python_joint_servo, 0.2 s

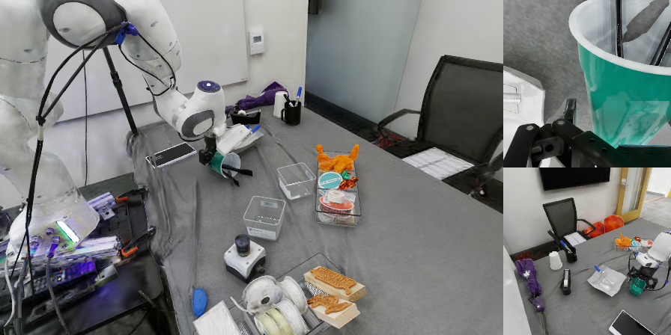R joints -37 37 41 -138 -22 169 -97, 488 148 41, 6 32 -94, -90 -39 -19, 84. Camera 257 -727 611, 32 76 -57, 90 -44 -7
arm.servo_j([-0.642, 0.643, 0.713, -2.407, -0.391, 2.954, -1.693])
arm.gripper.move(0.084)

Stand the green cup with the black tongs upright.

arm.servo_j([-0.638, 0.652, 0.702, -2.402, -0.396, 2.958, -1.696])
arm.gripper.move(0.073)
